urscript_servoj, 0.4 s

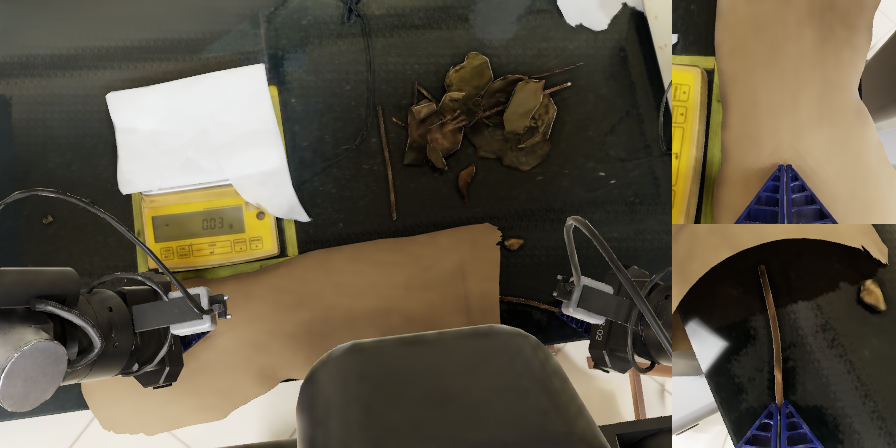R joints 38 -58 -21 -140 -81 67 -141, 175 -266 21, 21 49 -85, 91 -41 -1, 4. L joints 46 120 24 -142 113 22 144, 210 166 80, 4 -57 -82, -100 -7 0, 3. Camera 135 25 991, 19 -2 -98, -13 -99 0
servoj([0.6640, -1.0129, -0.3632, -2.4514, -1.4179, 1.1648, -2.4553]) # right
rq_move(245) # right
servoj([0.7995, 2.0863, 0.4202, -2.4816, 1.9669, 0.3853, 2.5153]) # left
rq_move(247) # left

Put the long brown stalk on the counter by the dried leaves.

servoj([0.5376, -1.1263, -0.3827, -2.2254, -1.5462, 1.1496, -2.4769]) # right
rq_move(255) # right
servoj([0.8001, 2.0878, 0.4202, -2.4816, 1.9666, 0.3832, 2.5142]) # left
rq_move(249) # left
